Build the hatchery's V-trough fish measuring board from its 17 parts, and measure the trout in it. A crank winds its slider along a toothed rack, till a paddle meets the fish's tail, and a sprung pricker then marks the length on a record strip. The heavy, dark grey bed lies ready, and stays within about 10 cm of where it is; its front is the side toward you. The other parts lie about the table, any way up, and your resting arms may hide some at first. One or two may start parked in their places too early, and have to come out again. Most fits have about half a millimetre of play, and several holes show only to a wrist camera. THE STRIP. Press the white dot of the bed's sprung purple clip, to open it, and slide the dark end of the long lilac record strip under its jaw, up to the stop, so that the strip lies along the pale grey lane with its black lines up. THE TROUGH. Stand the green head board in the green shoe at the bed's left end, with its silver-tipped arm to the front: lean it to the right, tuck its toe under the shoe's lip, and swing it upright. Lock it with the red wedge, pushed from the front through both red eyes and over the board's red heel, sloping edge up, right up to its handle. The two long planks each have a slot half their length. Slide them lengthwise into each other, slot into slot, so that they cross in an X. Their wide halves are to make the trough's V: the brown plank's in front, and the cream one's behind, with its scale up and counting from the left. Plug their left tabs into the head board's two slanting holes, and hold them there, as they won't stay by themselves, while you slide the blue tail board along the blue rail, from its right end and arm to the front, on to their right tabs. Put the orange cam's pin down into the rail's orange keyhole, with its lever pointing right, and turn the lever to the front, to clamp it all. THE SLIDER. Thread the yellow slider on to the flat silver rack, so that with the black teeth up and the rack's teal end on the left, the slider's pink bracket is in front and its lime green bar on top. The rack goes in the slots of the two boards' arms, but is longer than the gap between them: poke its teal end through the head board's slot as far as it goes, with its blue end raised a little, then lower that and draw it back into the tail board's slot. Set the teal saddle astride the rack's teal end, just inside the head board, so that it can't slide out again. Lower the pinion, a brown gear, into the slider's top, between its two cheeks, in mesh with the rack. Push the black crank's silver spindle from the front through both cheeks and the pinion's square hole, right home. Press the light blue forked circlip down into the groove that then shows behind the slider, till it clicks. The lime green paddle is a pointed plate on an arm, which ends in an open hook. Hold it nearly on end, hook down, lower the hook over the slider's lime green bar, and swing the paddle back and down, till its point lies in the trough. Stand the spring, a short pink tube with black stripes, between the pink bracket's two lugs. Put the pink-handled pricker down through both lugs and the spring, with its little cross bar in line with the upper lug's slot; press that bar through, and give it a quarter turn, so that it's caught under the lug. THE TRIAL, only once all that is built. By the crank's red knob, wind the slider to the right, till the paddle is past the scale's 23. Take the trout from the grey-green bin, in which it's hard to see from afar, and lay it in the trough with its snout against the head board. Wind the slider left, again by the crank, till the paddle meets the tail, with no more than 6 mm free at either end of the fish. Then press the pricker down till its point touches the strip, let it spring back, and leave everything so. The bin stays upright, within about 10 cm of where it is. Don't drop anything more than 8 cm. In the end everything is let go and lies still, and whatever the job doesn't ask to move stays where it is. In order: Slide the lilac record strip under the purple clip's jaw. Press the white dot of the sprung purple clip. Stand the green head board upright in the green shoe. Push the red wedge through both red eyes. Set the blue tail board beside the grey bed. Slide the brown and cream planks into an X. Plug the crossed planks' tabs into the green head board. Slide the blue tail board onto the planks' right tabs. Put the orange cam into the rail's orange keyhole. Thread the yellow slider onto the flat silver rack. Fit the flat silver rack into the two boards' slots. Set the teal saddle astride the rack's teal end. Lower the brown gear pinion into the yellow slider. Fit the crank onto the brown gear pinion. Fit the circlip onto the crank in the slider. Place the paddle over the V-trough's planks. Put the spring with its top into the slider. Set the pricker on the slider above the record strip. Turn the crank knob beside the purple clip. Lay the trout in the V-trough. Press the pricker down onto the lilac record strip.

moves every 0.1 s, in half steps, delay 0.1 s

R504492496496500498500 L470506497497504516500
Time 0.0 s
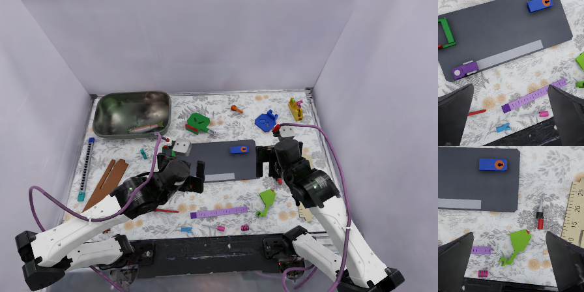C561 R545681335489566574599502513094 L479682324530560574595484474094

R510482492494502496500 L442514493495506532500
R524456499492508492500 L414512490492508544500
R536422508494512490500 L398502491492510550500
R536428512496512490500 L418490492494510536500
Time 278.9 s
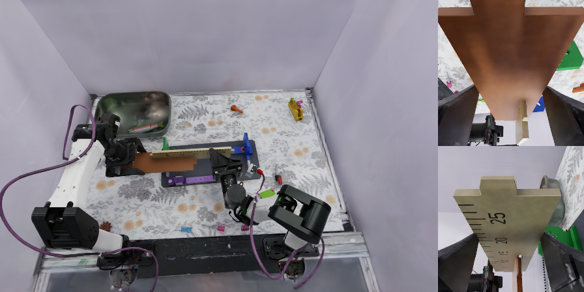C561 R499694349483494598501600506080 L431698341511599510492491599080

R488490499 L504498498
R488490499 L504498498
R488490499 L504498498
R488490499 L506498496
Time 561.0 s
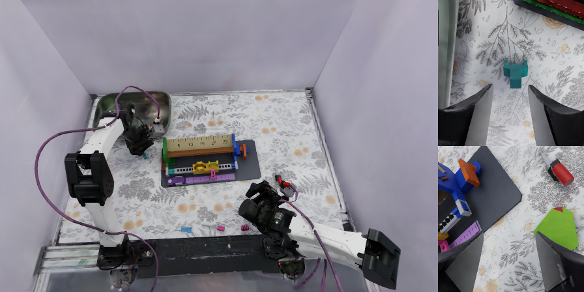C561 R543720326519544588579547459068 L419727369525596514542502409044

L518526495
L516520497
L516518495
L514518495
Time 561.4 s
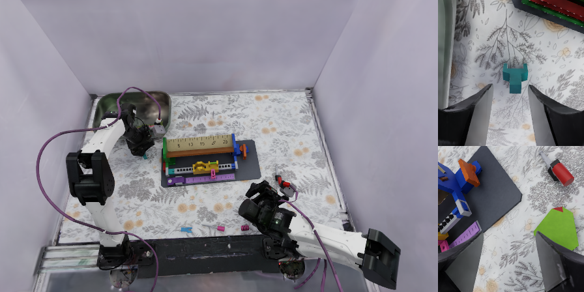C561 R543720326519544588579547459068 L419729370525596514543502410044

L514518495
L514514495
L508510496
L504504498
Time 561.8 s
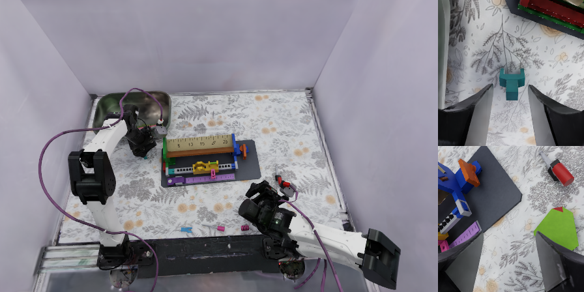C561 R543720326519544588579547459068 L421731369525596512543500410044

hold
hold
L498500500500500500460
L498500500500500500460
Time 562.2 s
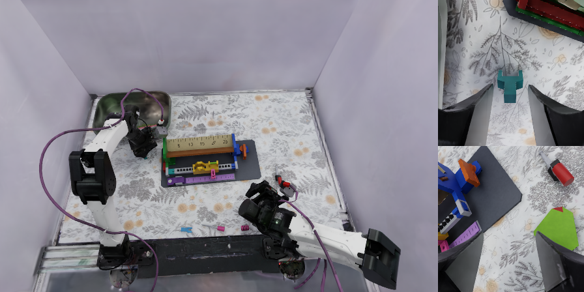C561 R543720326519544588579547459068 L422731369525596512543500410038

L498500500500500500469
L498500500500502500487
L498500500500500500487
L498500500500500500487
L498486494498502500490
L499474488494502502490
L498454494498502500490
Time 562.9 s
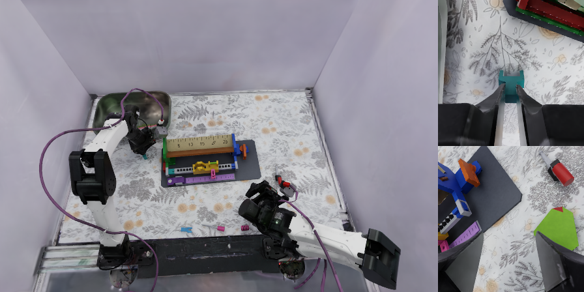C561 R543720326519544588579547459068 L422731369525596511543499410013

L500436504502500500490
L500442510
L500456506
L500470498
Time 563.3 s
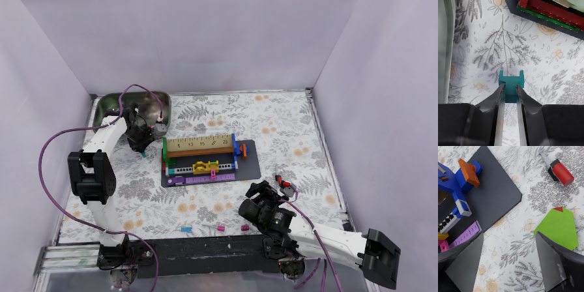C561 R543720326519544588579547459068 L422726369525596511543499410014

L500474498
L500474500
L500474502
L500476504
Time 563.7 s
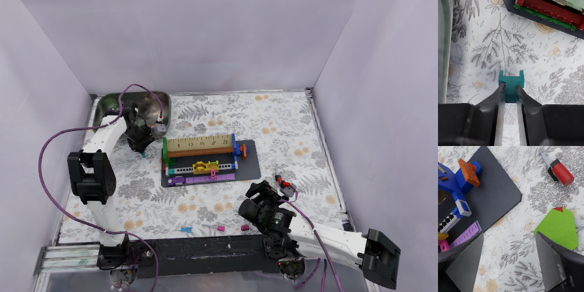C561 R543720326519544588579547459068 L422726369525596510543498410014

L500478506
L500482504
L500486502
L500488502
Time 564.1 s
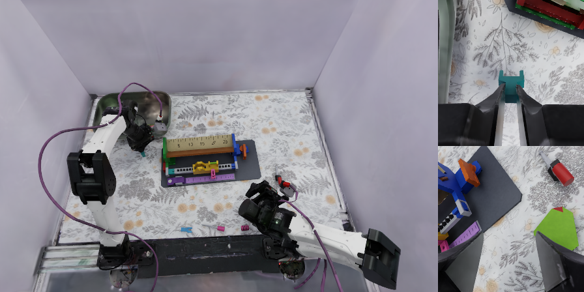C561 R543720326519544588579547459068 L422724369525596510543499410014

L500492502
hold
hold
hold
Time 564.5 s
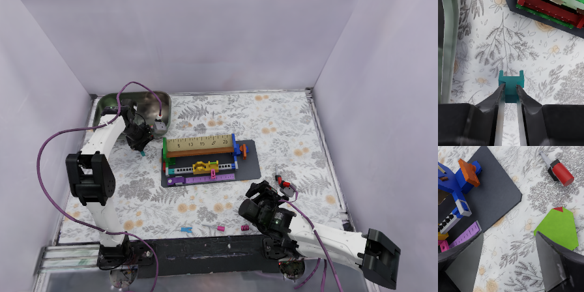C561 R543720326519544588579547459068 L422723369525596512543500410014

hold
L503470484492496496490
L505438468484492493490
L512420462481482485490
L520424459479472475490
L525454443471464469490
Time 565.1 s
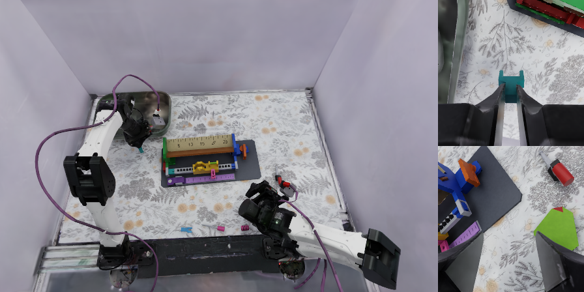C561 R543720326519544588579547459068 L422713369526596512545498411014

L525474435468460464490
L527482433466458464490
L533484437466458462490
L537488436464458462490
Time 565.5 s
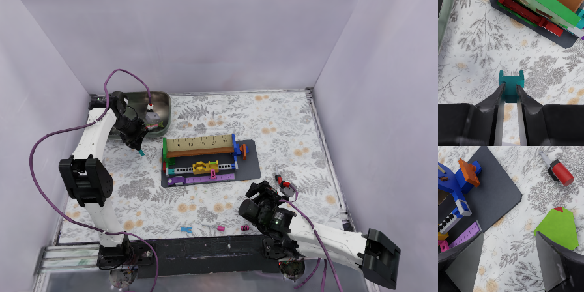C561 R543720326519544588579547459068 L424708362536593507558483420014

L541494434460458462490
L545494432458458462490
L549492434458458462490
L561492429461468466490
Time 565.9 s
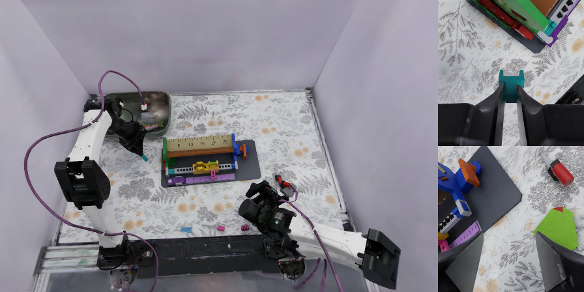C561 R543720326519544588579547459068 L428706355548588502567464435014

L574494423465478470490
L575500431481502483490
L577506445496522496490
L568512467510536504490
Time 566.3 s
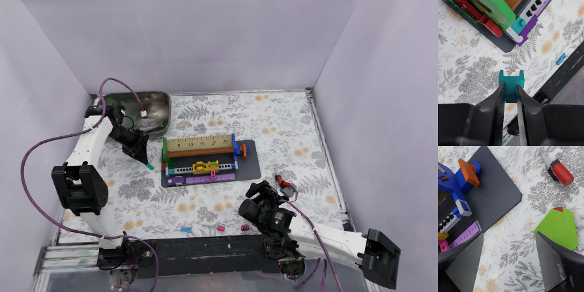C561 R543720326519544588579547459068 L435705346555583496568452445014

L553518480516540509490
L532524491521540513490
L520528499523540517490
L518530503525542519490
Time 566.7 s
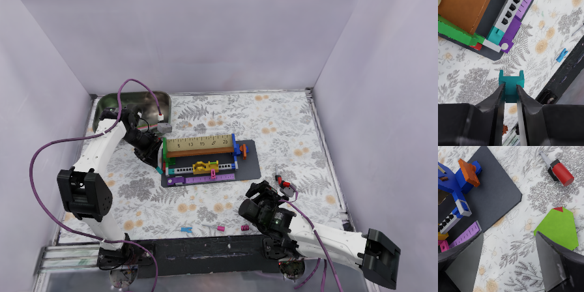C561 R543720326519544588579547459068 L444705343551586493558459430014

L518528507527544519490
L518528509527546519490
L516528511529546519490
L515530515529546519490
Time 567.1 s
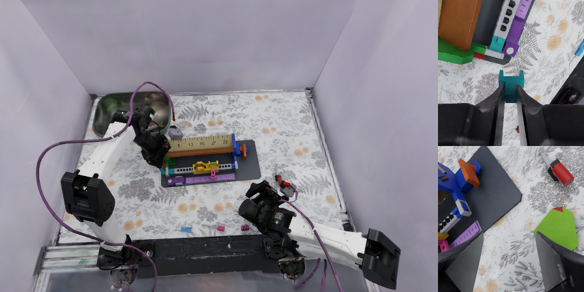C561 R543720326519544588579547459068 L449706343542590495545474415014

L517530517531544519490
L519534523531544519490
L521536525531542519490
L515532523523532515490
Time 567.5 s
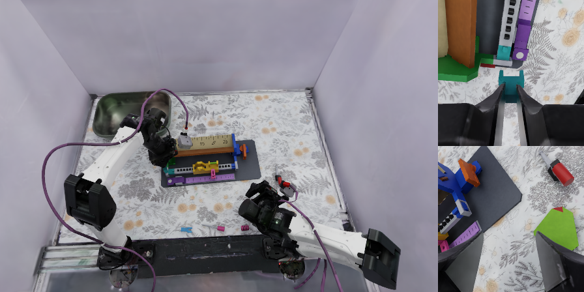C561 R543720326519544588579547459068 L452708344534594500527490404014

L507534516516522511490
L502534508510514508490
L500536502506512506490
L504536498504512506490
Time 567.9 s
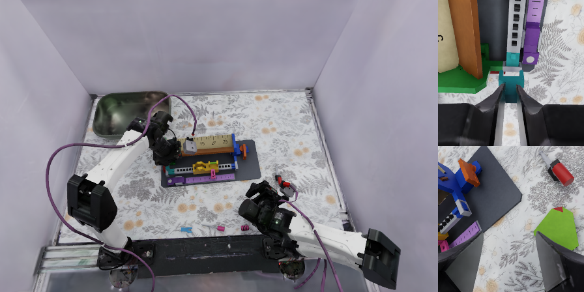C561 R543720326519544588579547459068 L454711345530595504518499402014

L506534498504510504490
L506534496504510504490
L504532496502508504490
L504524498502508504490
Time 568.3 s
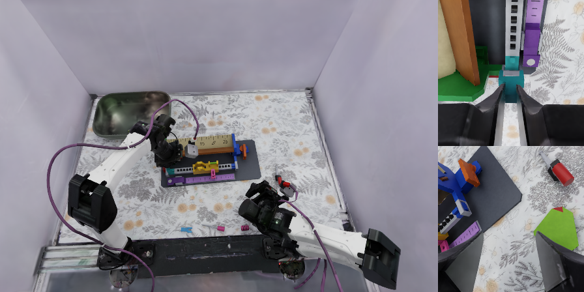C561 R543720326519544588579547459068 L455713345529596504515500401014

L502520500502506502490
L500518498
L500518498
L500518496
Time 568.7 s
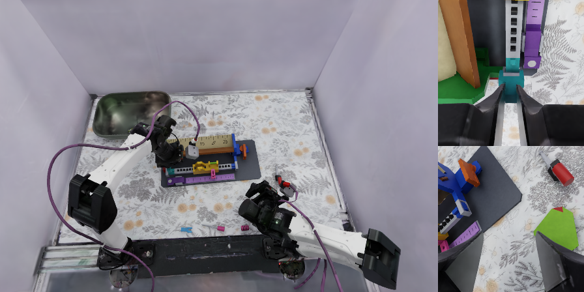C561 R543720326519544588579547459068 L455714345529596505513501401014

L500516498
L500512498
L502506500
hold
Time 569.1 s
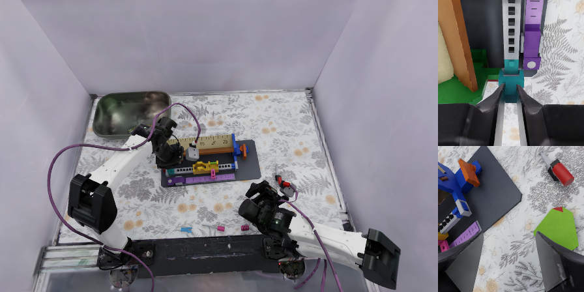C561 R543720326519544588579547459068 L455716345528596505512501401014

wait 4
L500506500
L500510502
L500514502
L500520502
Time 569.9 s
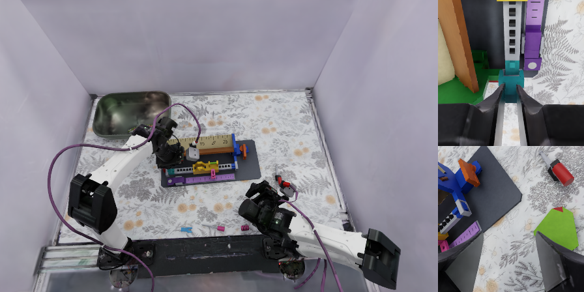C561 R543720326519544588579547459068 L455716345528596505511502401014

L498522502
L498522502
L498520504
L496520504
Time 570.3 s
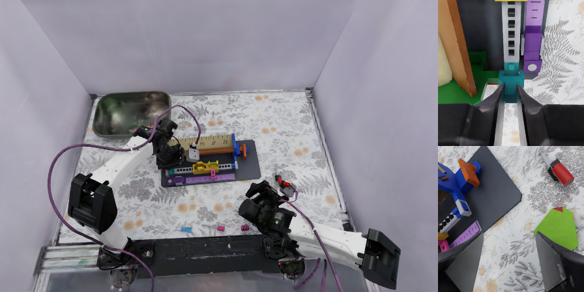C561 R543720326519544588579547459068 L455718345528596505511502401014

L496522506
L494522506
L496524506
L496524506
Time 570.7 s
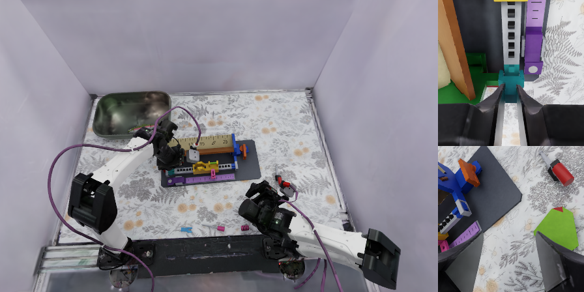C561 R543720326519544588579547459068 L455719345528596505511502401014

L496528502
L494530500
L496524502
L496518504
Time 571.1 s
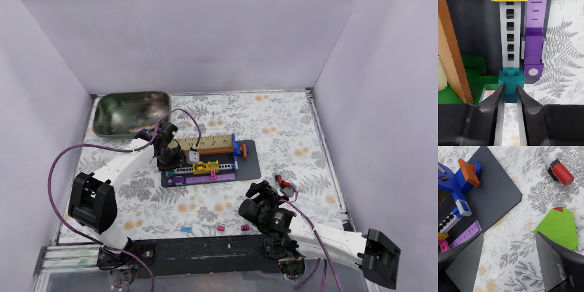C561 R543720326519544588579547459068 L455722344528596505511502401014

L496512504
L496512502
L496512502
L496512502
L496512502
L496508502
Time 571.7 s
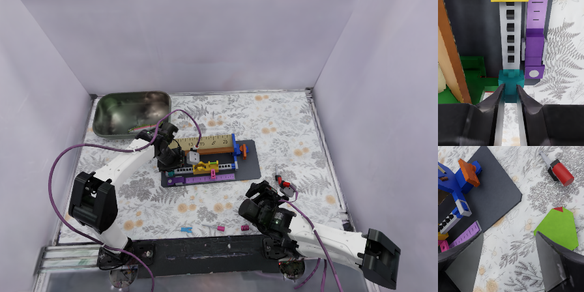C561 R543720326519544588579547459068 L455723345528596505510502401014

L496504502
hold
hold
hold
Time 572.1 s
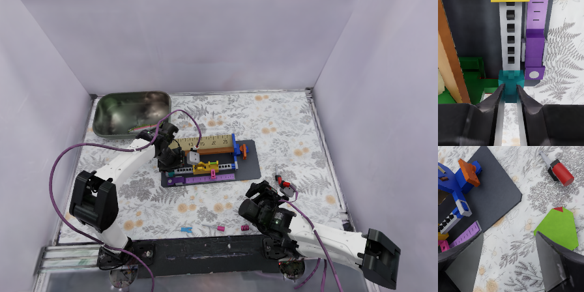C561 R543720326519544588579547459068 L455723345528596504511501401014

hold
hold
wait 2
L500502500500500502529
L500502500500500502529
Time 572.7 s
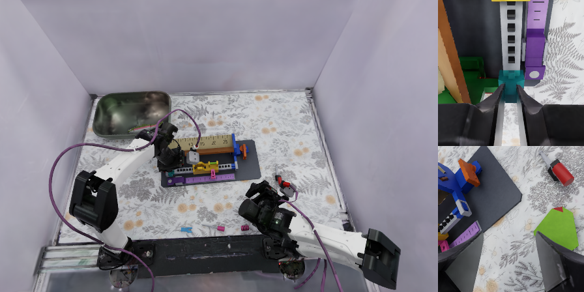C561 R543720326519544588579547459068 L455723345528596504511501401014

L498502500500500502526
L502496498
L502492498
L502492498
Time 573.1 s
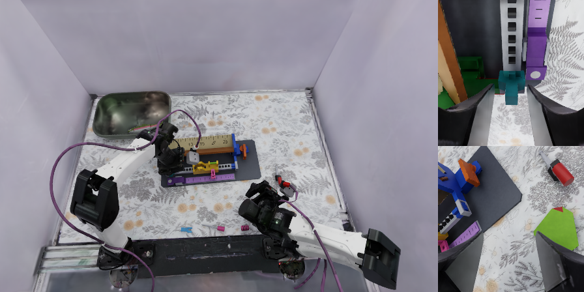C561 R543720326519544588579547459068 L454725345527596504511501401041

L502492498
L496480490498500500500
L491466482494502502500
L485446485496500502500
L480424495
L472420505504490500500
L462426504504484502500
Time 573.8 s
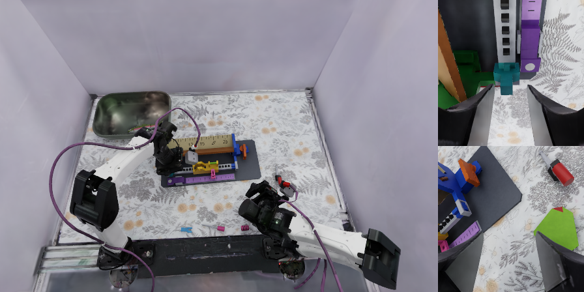C561 R543720326519544588579547459068 L452721344526597501511498401041

L442446491500476506533
L429460485496468510533
L415470478491460512524
L409478472491454514500
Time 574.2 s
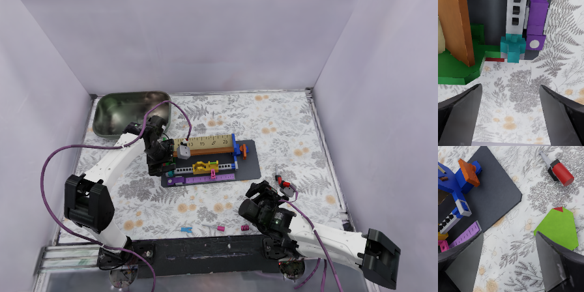C561 R543720326519544588579547459068 L444715344523597503521498402073

L425482471491462512500
L426492461489460512500
L426498455487458513500
L436500457489462512500
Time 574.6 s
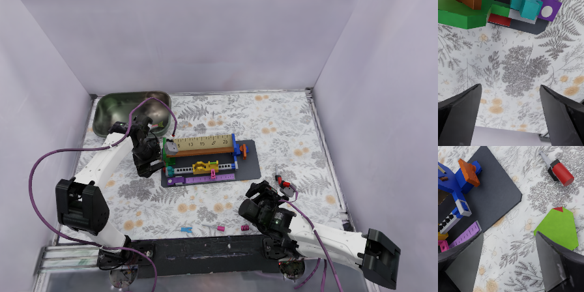C561 R543720326519544588579547459068 L432714342517599503539497408074

L432502453489460512500
L430502451489458512500
L442500455492462510500
L438502451491460512500
